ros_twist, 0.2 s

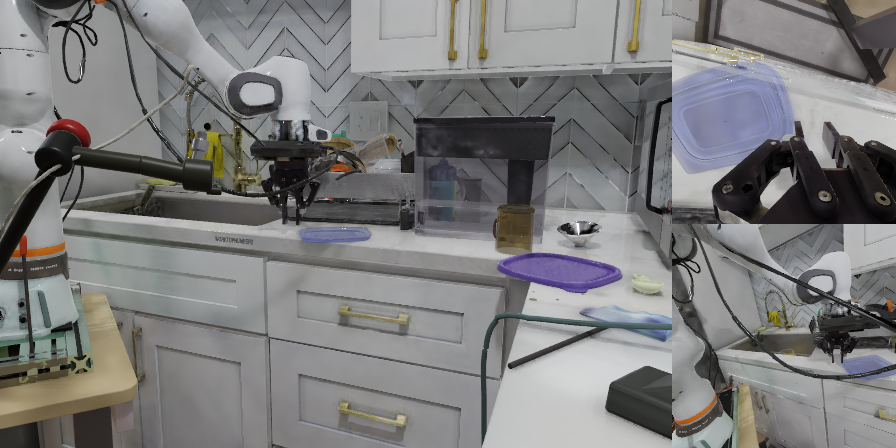R 504 -117 36, 0 0 -100, -78 63 0, 27. Camera 41 -1202 252, 46 87 -19, 88 -47 0

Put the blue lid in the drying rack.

twist: {linear: {x: 0.000, y: -0.002, z: 0.000}, angular: {x: 0.00, y: 0.00, z: 0.00}}
gripper: {position: 0.026}
